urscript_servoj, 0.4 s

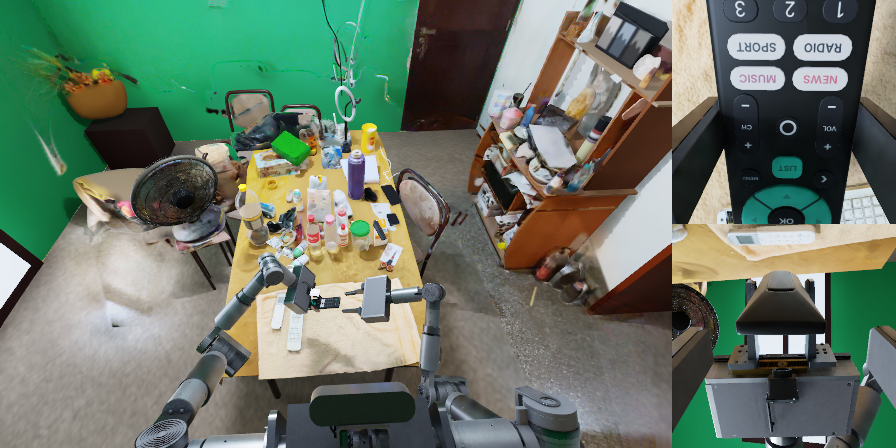R joints 128 -106 -79 -88 42 104 118, 466 -8 229, 18 86 -48, -98 20 -2, 60. L joints -134 -88 134 -94 -56 100 39, 494 100 176, -7 -48 -88, -98 20 -3, 43. Camera -63 36 1266, 66 -2 -75, -5 -100 -2
servoj([2.2263, -1.8546, -1.3875, -1.5366, 0.7341, 1.8190, 2.0602]) # right
rq_move(65) # right
servoj([-2.3458, -1.5363, 2.3361, -1.6478, -0.9803, 1.7508, 0.6815]) # left
rq_move(116) # left

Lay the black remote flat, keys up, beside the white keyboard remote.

servoj([2.2397, -1.8204, -1.3508, -1.5942, 0.7628, 1.8835, 2.0828]) # right
rq_move(64) # right
rq_move(160) # left
